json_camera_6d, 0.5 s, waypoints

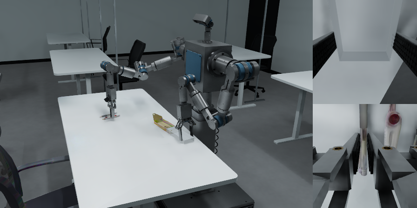R -315 86 2186, 1 94 35, -57 -28 77, 9. L 185 211 1875, 9 97 21, 86 -18 48, 74. Camera 861, 0 -94 -34
{"right": {"position": [-0.315, 0.086, 2.186], "rotation": [-0.820, 0.204, -0.535, -0.573, -0.281, 0.770], "gripper": 0.009}, "left": {"position": [0.185, 0.211, 1.875], "rotation": [-0.509, -0.134, 0.850, 0.856, -0.183, 0.484], "gripper": 0.074}}

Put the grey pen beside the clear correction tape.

{"right": {"position": [-0.317, 0.095, 2.189], "rotation": [-0.818, 0.207, -0.537, -0.575, -0.278, 0.769], "gripper": 0.000}, "left": {"position": [0.185, 0.211, 1.875], "rotation": [-0.509, -0.134, 0.850, 0.856, -0.183, 0.483], "gripper": 0.065}}
